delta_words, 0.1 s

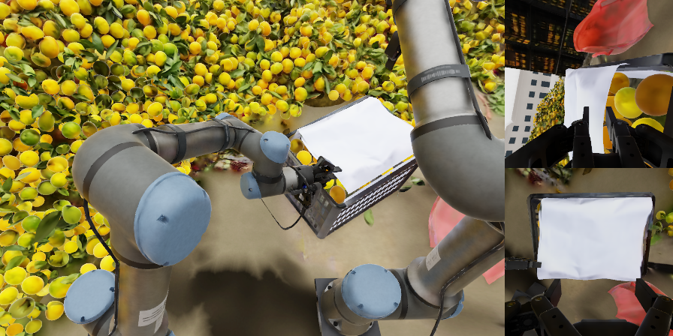R 411 493 694, 0 100 -1, 85 0 53, 87. L 279 776 523, 90 29 34, -17 93 -32, 22. Camera 1125, 2 82 57, 100 -2 0

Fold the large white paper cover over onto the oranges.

R right 0 open 1 L right 2 down 17 near 2 tipaway 2 cw 1 tipleft 3 open 1
